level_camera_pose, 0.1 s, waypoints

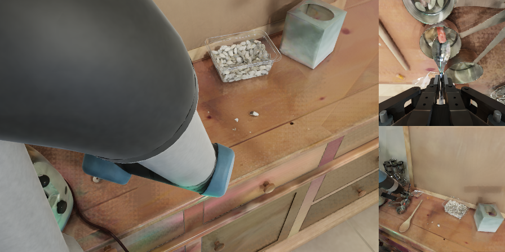R -162 623 574, -28 81 51, -87 0 -48, 6. Camera 711, -1 76 65, 100 1 0
R460656394472581551413500452006

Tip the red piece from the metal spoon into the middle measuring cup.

R460656393471579553412500452000
